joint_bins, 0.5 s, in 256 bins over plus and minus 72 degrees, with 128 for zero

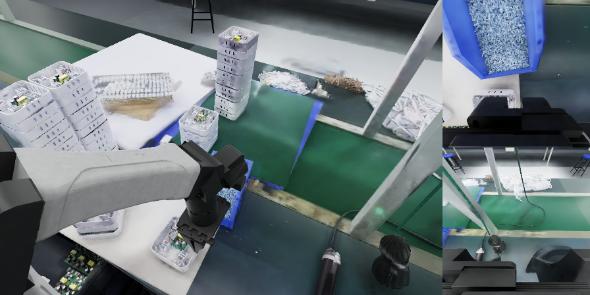R joints 1 73 72 -40 -1 0, 343 -274 229, 75 2 -66, 2 -100 -1, 74. L joints -17 96 62 -52 -1 -17, 243 192 45, 6 -1 -100, -1 -100 1, 2. Camera 82 59 585, 61 31 -73, 47 -88 2

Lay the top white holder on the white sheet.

128 128 128 128 128 128 255 128 128 128 129 128 128 0
